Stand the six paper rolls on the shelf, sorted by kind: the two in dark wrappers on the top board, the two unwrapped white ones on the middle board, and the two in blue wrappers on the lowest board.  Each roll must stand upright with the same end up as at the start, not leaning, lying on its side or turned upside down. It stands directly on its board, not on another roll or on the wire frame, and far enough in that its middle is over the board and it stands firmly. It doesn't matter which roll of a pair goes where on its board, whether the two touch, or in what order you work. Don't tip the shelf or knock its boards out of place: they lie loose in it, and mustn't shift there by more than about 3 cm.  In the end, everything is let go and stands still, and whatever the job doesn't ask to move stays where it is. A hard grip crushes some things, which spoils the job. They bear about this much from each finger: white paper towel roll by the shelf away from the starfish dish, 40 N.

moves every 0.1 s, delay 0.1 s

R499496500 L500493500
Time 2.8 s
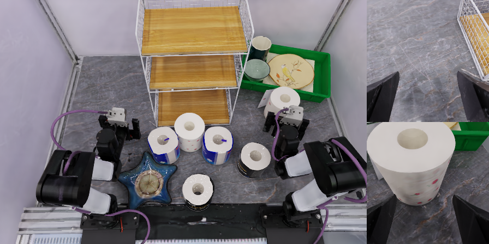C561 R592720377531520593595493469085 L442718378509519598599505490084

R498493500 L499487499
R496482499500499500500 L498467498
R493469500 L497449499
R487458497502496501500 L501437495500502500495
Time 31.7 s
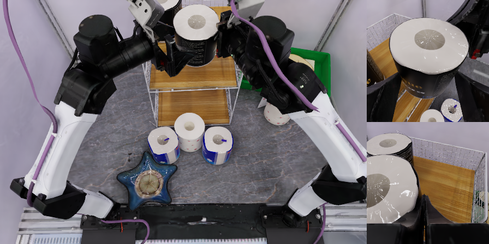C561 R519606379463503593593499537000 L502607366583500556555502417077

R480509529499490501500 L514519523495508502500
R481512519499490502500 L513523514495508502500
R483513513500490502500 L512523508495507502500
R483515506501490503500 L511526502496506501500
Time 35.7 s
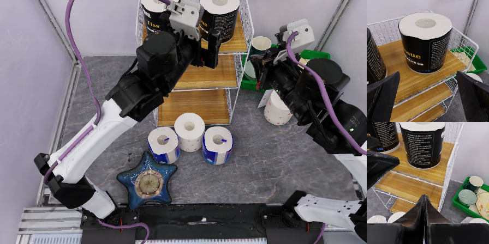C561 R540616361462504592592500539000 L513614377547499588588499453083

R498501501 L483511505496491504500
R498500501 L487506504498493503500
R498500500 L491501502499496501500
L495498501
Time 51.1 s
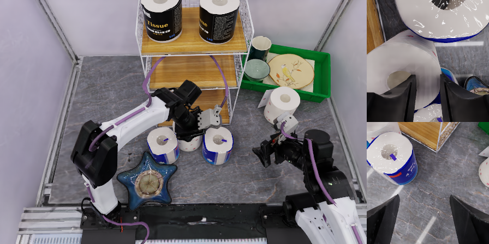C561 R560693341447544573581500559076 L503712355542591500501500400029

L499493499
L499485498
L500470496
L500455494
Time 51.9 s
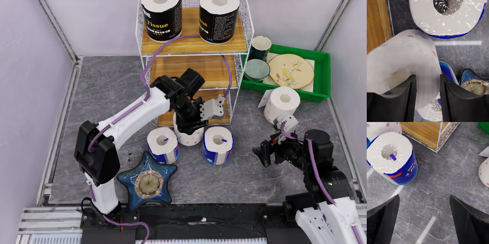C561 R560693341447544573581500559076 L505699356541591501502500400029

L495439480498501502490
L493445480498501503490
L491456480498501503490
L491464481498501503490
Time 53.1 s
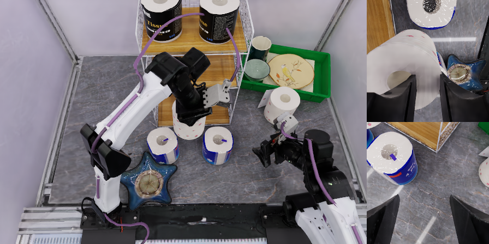C561 R560693341447544573581500559076 L505678352539592498502497400029

L498489496
L497489498
L498491499502500498490
L498494499
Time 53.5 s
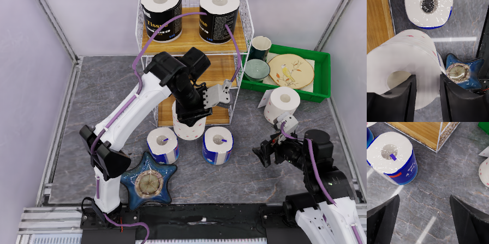C561 R560693341447544573581500559076 L505676351539592498501498400029

hold
L501502501
L501504502
L501504502
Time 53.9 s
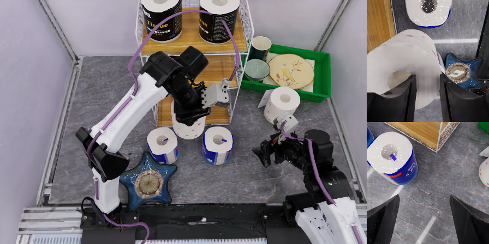C561 R560693341447544573581500559076 L504674350541591500501499400029

L501504502
L501503502
L501503502
L501503502
L501503502
L501503502
L504503496
L506503491
L513503479
L519503467
L526499453
L529492445503498497490
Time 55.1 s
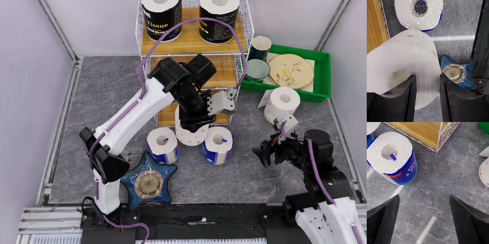C561 R560693341447544573581500559076 L508678344537593496499496400029

L531488440503497496490
L532489439503495496490
L531495442502494497490
L530502444502493498490
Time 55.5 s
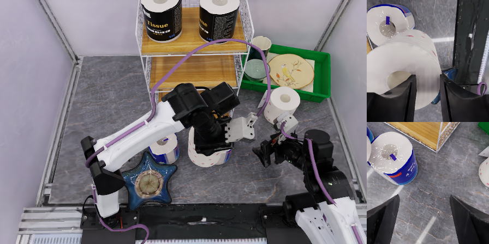C561 R560693341447544573581500559076 L519676324538593496495498400029

L524515455502493498490
L521526466502493497490
L514542483502493497490
L511549496502494495490
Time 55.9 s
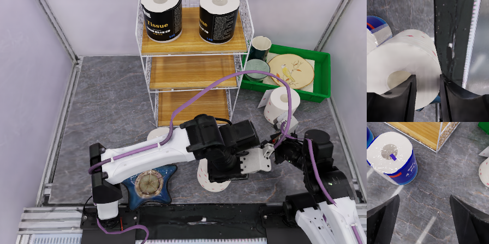C561 R560693341447544573581500559076 L525684307534594495496496400029

L511550503503495492490
L513548504503497490490
L516540505504497489490
L517533505504498489490
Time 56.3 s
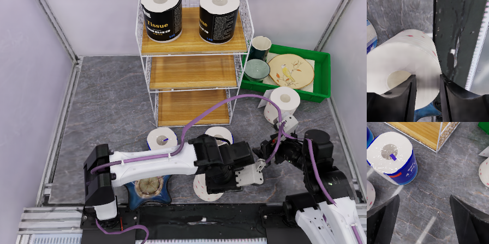C561 R560693341447544573581500559076 L523705306531595496499496400029

L517521505504498489490
L515513504503498490490
L514510504502499492514
L510511503502499495500
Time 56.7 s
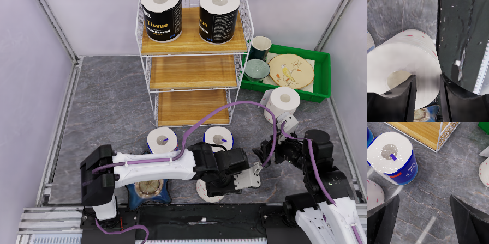C561 R560693341447544573581500559076 L525711306536593498501498400029

L507510502501499497517
L503509501501499499507
L501508501
L500508501
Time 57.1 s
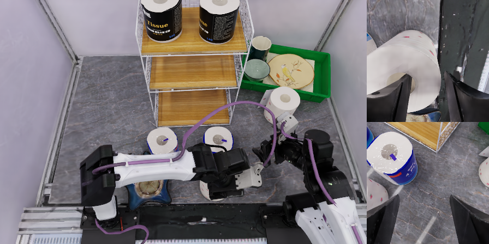C561 R560693341447544573581500559076 L527712307540592500501499400046

L500508500
L500507500
L500501500500500500509
L499496499500500500509
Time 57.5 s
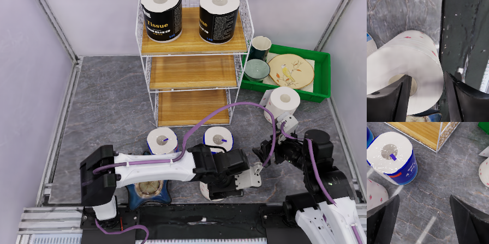C561 R560693341447544573581500559076 L527713307540592500501500400048

L498484499500500501510
L497473499500500501505
R498500500 L496459503500497497500
R495501500 L495450507500493494500
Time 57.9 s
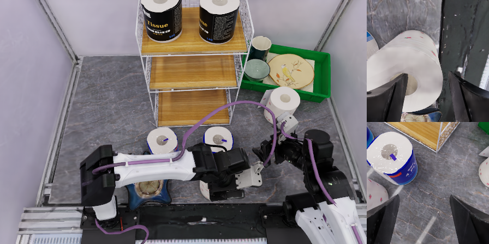C561 R560693341447544573581500559076 L528710308541591501501500400058

R490501500500499500500 L490453516500485487491
R486501501500498500500 L489452526501478479491
R481502497500498500500 L485459536504470471481
R478504493500498500500 L484468542507464466486
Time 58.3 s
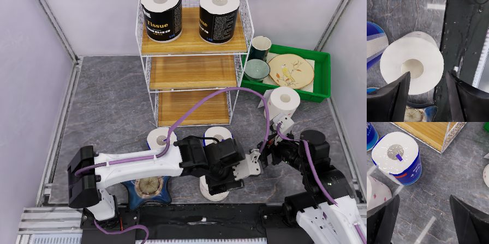C561 R557693340444544570578500562076 L526700311551586506514499401049

R475504480500498500500 L483475538510465465481
R477503472501500501500 L484474536512466465489
R479501461501502501500 L485473532514469467486
R483503456500505500500 L484472529515471469492
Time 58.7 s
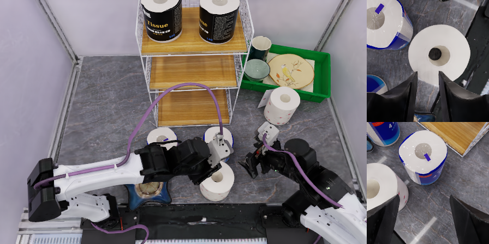C561 R545694331435544562569500572076 L516698319566569531544499410027

R488508458498508499500 L488481526517470471485
R493508467499513498500 L492489522518470471489
R496504482501516499500 L499497518520470473488
R496499491502516500500 L503499518521469473494
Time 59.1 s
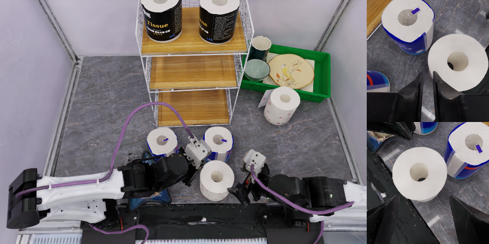C561 R535697311429547552559500581076 L511700323568547557564501423010

R497491500503515503500 L505490518518473475491
R498486503502512505500 L505485517515477477500
R501486506502510505500 L502476515510483481500
R503487506502507504500 L502474511506489485500
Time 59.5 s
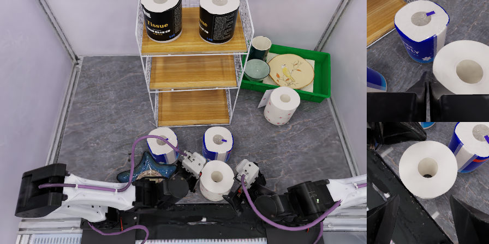C561 R533699307434548558565498576076 L512706326560528575578502437000

R505489506502506503500 L500479507504493490500
R504490505502504502500 L499487505502496494500
R504490505502504501500 L499491503502497497500
R504490505503503501500 L499494502502498498500
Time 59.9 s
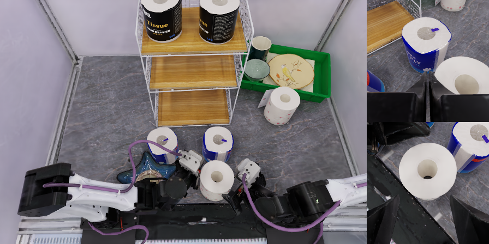C561 R533699307435547559567500574076 L513701328557519580582496442000

R504491504502503501500 L498495502
R503496503 L499497501
R503499502
hold
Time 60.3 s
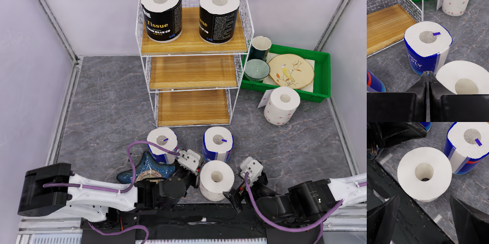C561 R534696308436545562569500572076 L513700328556517581583495444000

hold
hold
hold
hold
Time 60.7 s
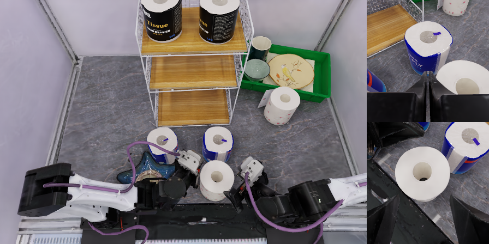C561 R534696309437545563570499572076 L513700328556517581583496444000

hold
R497501500 L498502500
R495504501 L496504500
R493512501 L495512501
R490521501 L495519501
R492538501 L496530502
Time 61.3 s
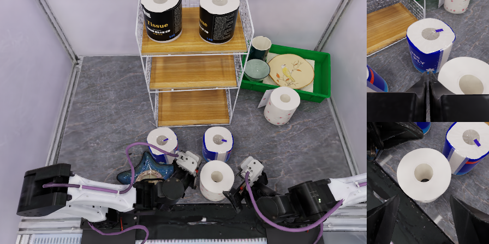C561 R533696309436544563570501571076 L511702328556517581583497444000

R494551501501498497500 L499540502
R495555500500498498500 L502543502
R494553500 L505540502499500496500
R492545501 L510528502500500493500
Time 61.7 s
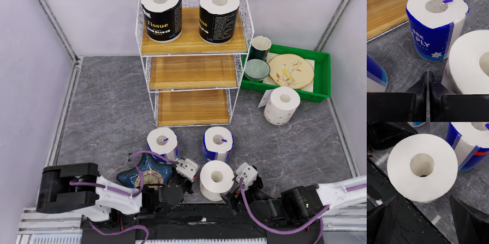C561 R533709309437545563570498571076 L508717328555521581583502444000

R491539502 L513519502500500491500
R488526504499497502500 L517506501500500489500
R486517505499497502500 L519499499500501490500
R485508504499496502500 L521493497499502491500
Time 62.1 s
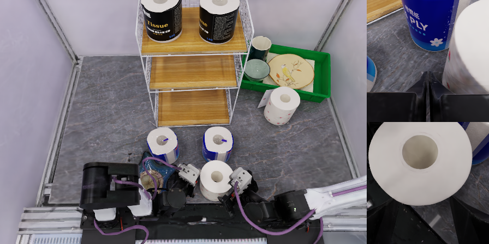C561 R531720310438546564571499571076 L509727328555521581583502444000

R486505503500495502500 L524492495499503492500
R489502501500495502500 L524491493498504493500
R490498500499496504500 L524491492497505493500
R491489499499497504500 L524483491497505493500
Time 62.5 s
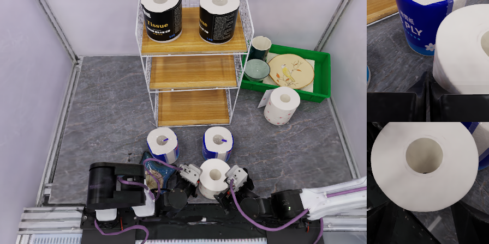C561 R529720312437545563570499571076 L512726328555518581583499444000

R490481499500497505500 L524477491497505493500
R491467499502496505500 L521463491497504493500
R492454500503496506500 L519451492497503492500
R492440499505494508500 L517438493498502492500
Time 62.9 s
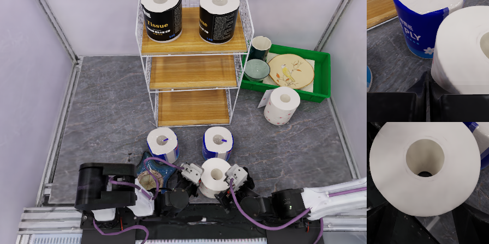C561 R529717312437545563570497571076 L512721328555519582583500444000

R493434498506493508500 L516432492498501493500
R492432495507489508500 L516430491498501495500
R490432492507486508500 L516430490498502497500
R483437493507483509500 L515437493498505499500
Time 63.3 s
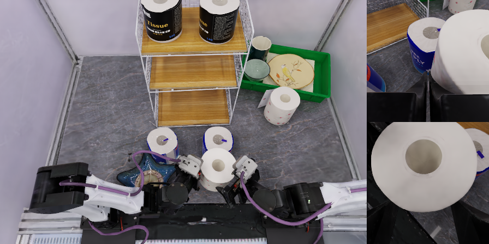C561 R529697314432535564569499573077 L512701329551514585586497449000

R478442494507480509500 L515442496498508499500
R470449501507478511500 L511451506498508499500
R464451506507476514500 L509455514498508498500
R460451513508476517500 L507457522498508496500
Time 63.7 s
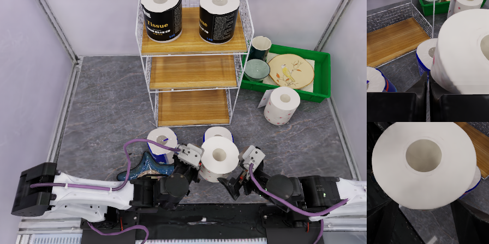C561 R528683317427528562564496577077 L511686331547514587588500453000

R458448516510475519500 L506457525499509496500
R456443520512475521500 L504455529500509495500
R456438522513475523500 L504453531500509495500
R456432526515476525500 L503450534501509494500
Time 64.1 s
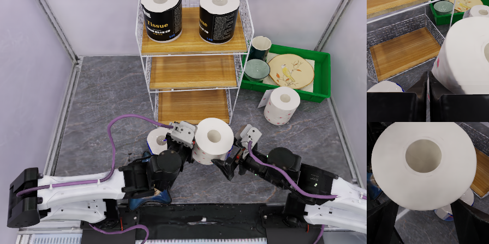C561 R523676330423521560561500579077 L505676343542514590590501457000

R457426529516477526500 L503449536501508494500
R463427529517479525500 L502452533501508494500
R469428526518482523500 L502457530501508495500
R478436517518485520500 L504470521500508496500
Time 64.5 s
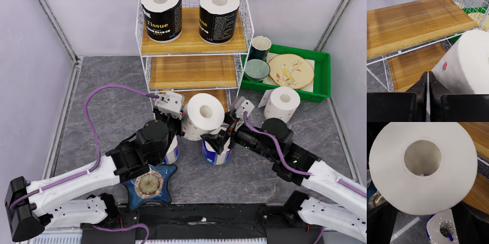C561 R515668346418510556557505582077 L497662358535510593594500465000

R486441510518489518500 L505482515499507498500
R492449503516492515500 L506494508498506500500
R496457499514494512500 L506500504497505501500
R497461496513494510500 L509501501497506501500
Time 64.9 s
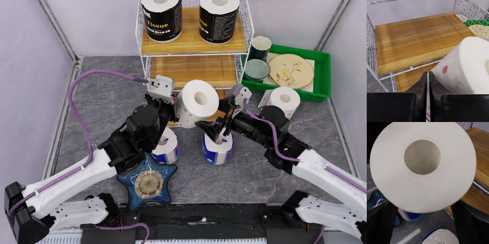C561 R512663352415501553553505585077 L493655363533507594594497467000

R497464496512494509500 L511500500498506500500
R497466495511494508500 L512498500498506499500
R497468495511495508500 L512496500499506499500
R497469495510495508500 L512496500499506499500
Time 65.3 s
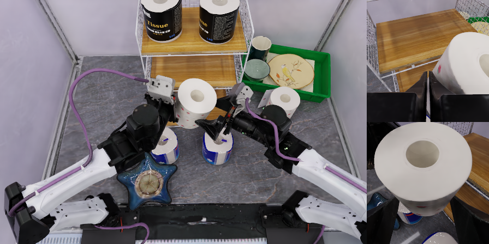C561 R512661352415499553553504585077 L493657364533509594594498467000

R497470495510495507500 L512496500499506498500
R497472495509495507500 L512496500499506498500
R496476494508495506500 L511497499499506498500
R496482494507495505500 L510498497499506498500
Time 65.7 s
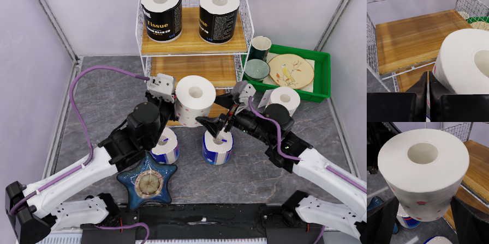C561 R513657353415494552552503585077 L493656364533509594594499467000

R496488494505496503500 L509500497499505498500
R496493493503496502500 L508501496499505499500
R496496493502496501500 L508502496499504499500
R496497494501496500500 L507502496499504499500
